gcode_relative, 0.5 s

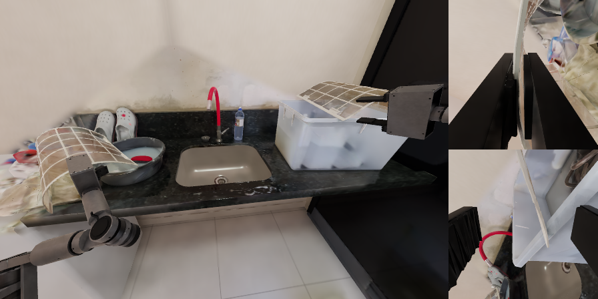R 749 -514 330, 92 35 -20, -5 -40 -92, 71. L 617 455 190, 71 70 7, -1 11 -99, 4. Base. Camera 208 -1 477, 87 -2 -50, -2 -100 1

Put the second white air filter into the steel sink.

T1 G91 G1 X0.0 Y0.0 Z0.0 A0.0 B0.0 C0.0 S72.0
T2 G91 G1 X2.6 Y-26.7 Z94.6 A-6.7 B-19.9 C-7.2 S0.0
